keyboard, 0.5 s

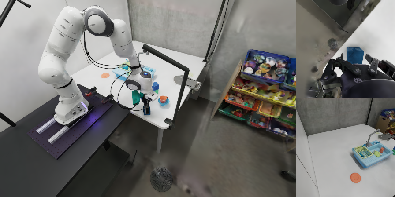R -18 812 674, 0 100 0, -13 0 99, 87. Camera 848, 0 71 70, 100 1 0

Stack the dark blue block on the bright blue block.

> r1 x53
